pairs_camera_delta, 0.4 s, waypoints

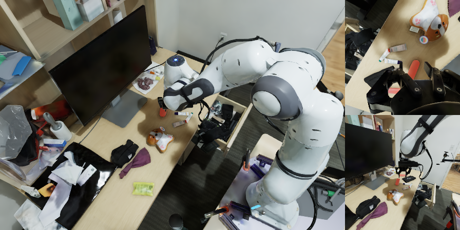R -5 -32 1128, -5 51 86, -99 9 -11, 58. Camera 1056, 0 -57 -82

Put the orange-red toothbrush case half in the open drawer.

position x=-41 y=-48 z=+148 rotation rx=-4.0 ry=+10.6 rz=+11.5
